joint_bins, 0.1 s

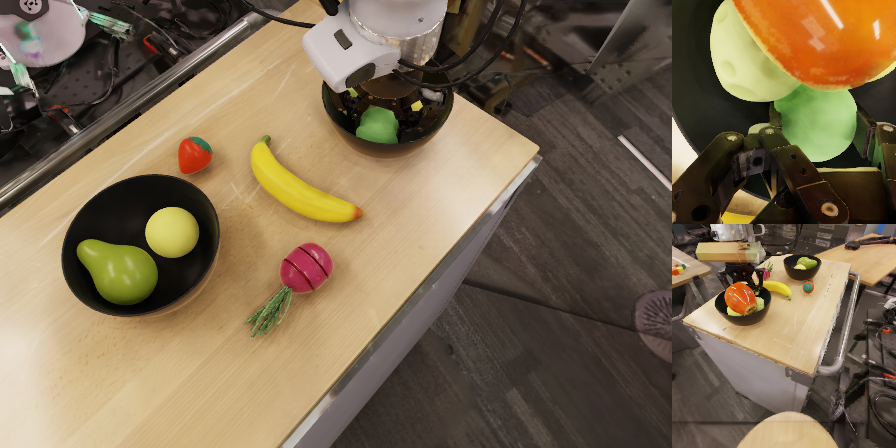R joints 15 32 -5 -92 10 120 70, 656 150 36, -9 9 -99, 90 43 -4, 50. Camera 879 -195 553, -30 35 -89, 76 65 0

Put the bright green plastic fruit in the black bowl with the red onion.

128 128 128 130 128 126 128 28
